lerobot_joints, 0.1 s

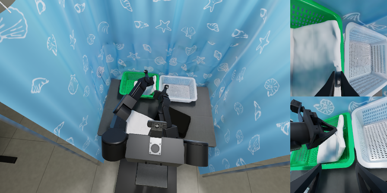R joints -19 -11 20 -99 -10 -28 61, 512 -20 214, 79 27 -56, 1 -91 -42, 58. L joints 51 -5 -36 54 67 25 -50, 651 29 158, 49 -50 -72, 1 -82 58, 9. Camera -161 42 1257, 51 3 -86, 9 -100 2
{"right_j1.pos": -19.4, "right_j2.pos": -10.7, "right_j3.pos": 19.8, "right_j4.pos": -99.5, "right_j5.pos": -10.2, "right_j6.pos": -28.4, "right_j7.pos": 61.2, "right_grip.pos": 58, "left_j1.pos": 50.5, "left_j2.pos": -5.3, "left_j3.pos": -36.3, "left_j4.pos": 54.4, "left_j5.pos": 66.8, "left_j6.pos": 25.3, "left_j7.pos": -50.4, "left_grip.pos": 9}

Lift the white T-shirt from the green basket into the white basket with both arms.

{"right_j1.pos": -19.4, "right_j2.pos": -10.7, "right_j3.pos": 19.8, "right_j4.pos": -99.5, "right_j5.pos": -10.2, "right_j6.pos": -28.4, "right_j7.pos": 61.2, "right_grip.pos": 57, "left_j1.pos": 50.4, "left_j2.pos": -6.1, "left_j3.pos": -32.8, "left_j4.pos": 60.2, "left_j5.pos": 68.9, "left_j6.pos": 27.2, "left_j7.pos": -51.2, "left_grip.pos": 0}
